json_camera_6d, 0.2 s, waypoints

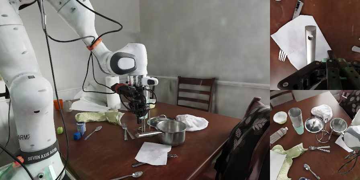R 20 145 744, 4 98 18, -63 -12 77, 0. Camera 443, -4 -98 -21
{"arm": {"position": [0.020, 0.145, 0.744], "rotation": [-0.777, 0.147, -0.612, -0.628, -0.119, 0.769], "gripper": 0.000}}

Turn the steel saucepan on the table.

{"arm": {"position": [0.021, 0.155, 0.747], "rotation": [-0.786, 0.157, -0.597, -0.616, -0.132, 0.776], "gripper": 0.000}}
